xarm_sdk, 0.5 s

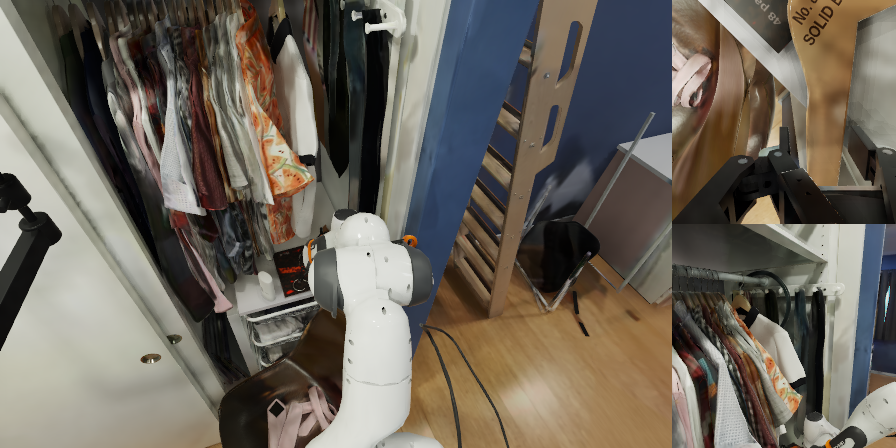R 610 109 19, -1 1 -100, 94 -34 -1, 48. Camera -144 52 1111, 69 7 -72, 11 -99 0
arm.set_servo_cartesian([610.1, 108.9, 19.3, -179.2, -0.5, 70.0])
arm.set_gripper_position(464)

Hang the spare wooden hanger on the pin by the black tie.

arm.set_servo_cartesian([613.7, 109.3, 14.0, -179.9, 0.1, 70.0])
arm.set_gripper_position(1)
